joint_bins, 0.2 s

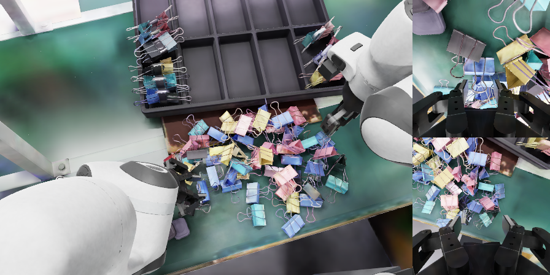R joints 27 -28 -20 -152 -11 125 -50, 381 -262 255, 0 0 -100, 34 -94 0, 60. L joints 0 12 -26 -148 -85 152 -82, 374 51 69, 2 -61 -79, 100 3 0, 38. Camera 158 89 936, 36 -10 -93, -27 -96 0

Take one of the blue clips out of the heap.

128 128 128 128 128 128 128 180 128 128 128 128 128 128 128 114
